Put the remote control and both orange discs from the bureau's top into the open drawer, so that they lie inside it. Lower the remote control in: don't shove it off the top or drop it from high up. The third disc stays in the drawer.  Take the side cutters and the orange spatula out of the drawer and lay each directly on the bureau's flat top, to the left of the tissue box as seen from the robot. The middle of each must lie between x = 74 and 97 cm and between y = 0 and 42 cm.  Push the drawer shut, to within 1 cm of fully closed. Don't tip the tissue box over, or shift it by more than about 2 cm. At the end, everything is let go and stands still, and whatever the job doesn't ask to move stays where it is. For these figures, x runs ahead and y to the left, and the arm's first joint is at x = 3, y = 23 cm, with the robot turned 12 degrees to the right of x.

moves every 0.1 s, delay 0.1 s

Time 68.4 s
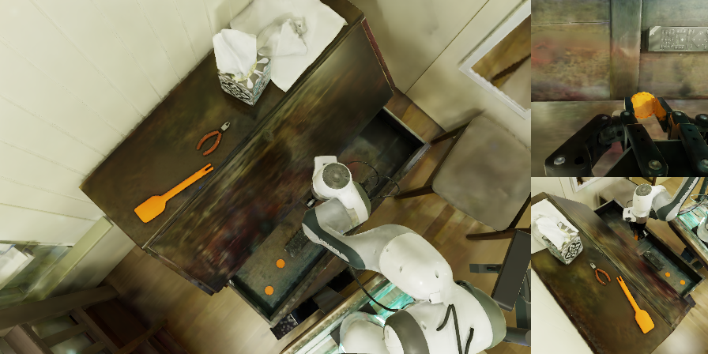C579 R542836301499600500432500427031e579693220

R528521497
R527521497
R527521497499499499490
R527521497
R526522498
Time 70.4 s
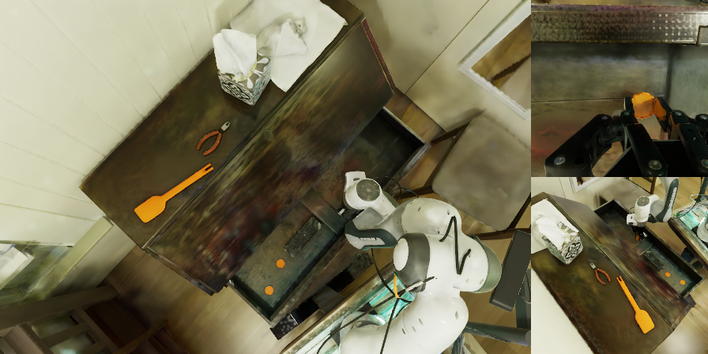C579 R573881298500600499432500427031e592718249

R497511500
R499508501
R499507501
R498508500
R498507500
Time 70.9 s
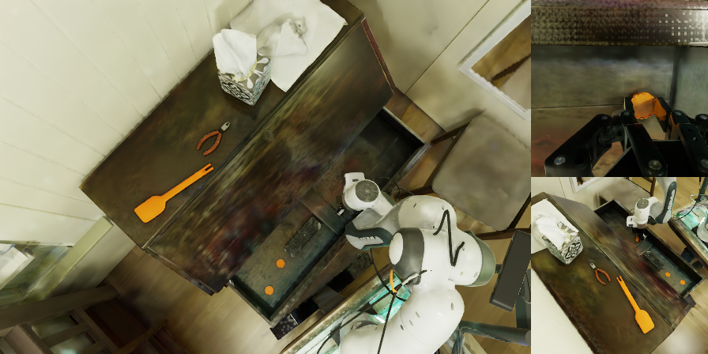C579 R573886298500600499432500426031e592722252

R498504500
hold
hold
hold
hold
hold
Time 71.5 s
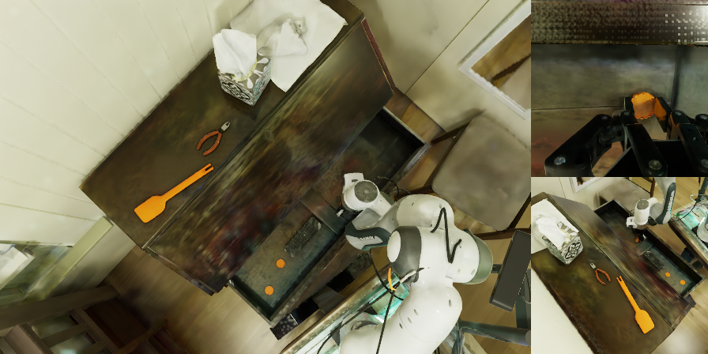C579 R572887298500600500432500426031e591723253

hold
hold
R500500500500500500515
R500500500500500500515
R500484500500500500515
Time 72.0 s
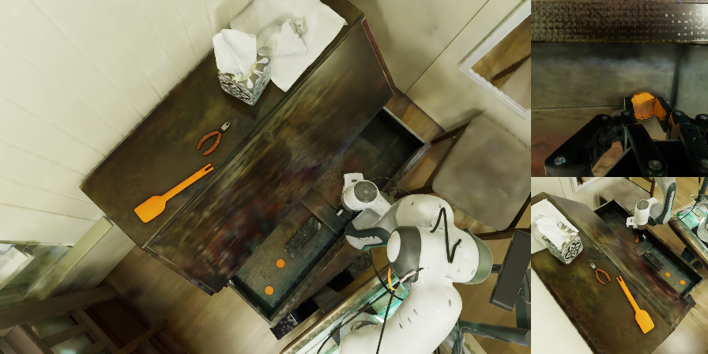C579 R572887298500600500432500426033e591722252

R500467500500500500510
R502448498500500500500
R503443496500500501500
R508450489501500502500
R515457483501500503500
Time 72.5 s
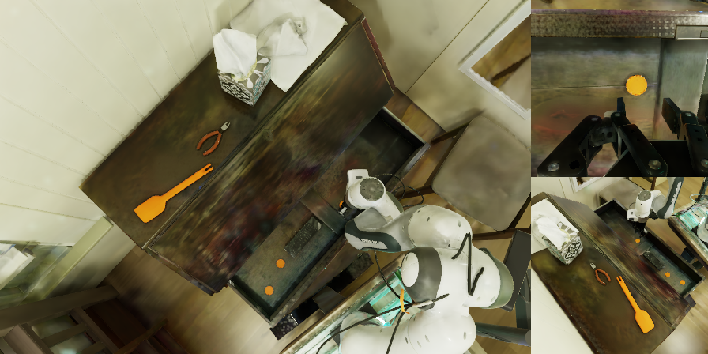C579 R573868298499600501432500426046e594709240

R520473475
R522484475501500502500
R521494475502500502500
R522497475502500502500
R524498474501500502500
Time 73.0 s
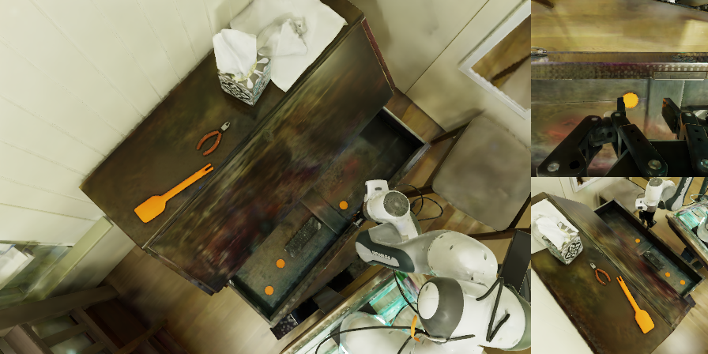C579 R583858287495600504432500427046e598699225

R523498475501499502500
R521504477502499501500
R519511478502500501500
R510523487
R505531495
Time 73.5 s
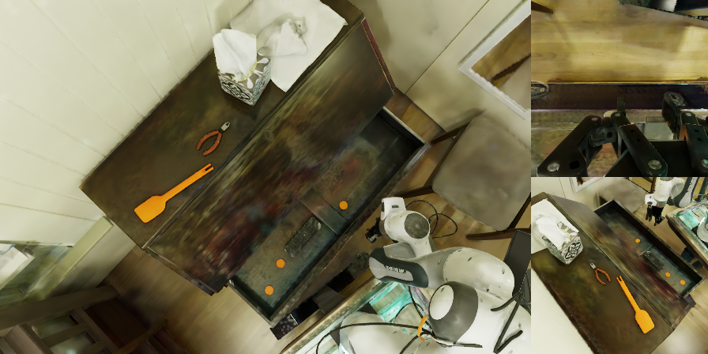C579 R593861276492599506432500427046e601699222

R496527506
R491518511
R493506511
R494501508
R494499507
